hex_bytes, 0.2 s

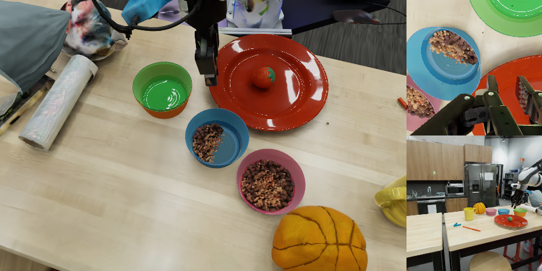R 16 436 346, 11 96 -26, 9 25 96, 26. Camera 540, 0 89 45, 100 0 0

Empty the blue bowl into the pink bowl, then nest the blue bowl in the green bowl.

7E97CC81E7ED79B6EDB37
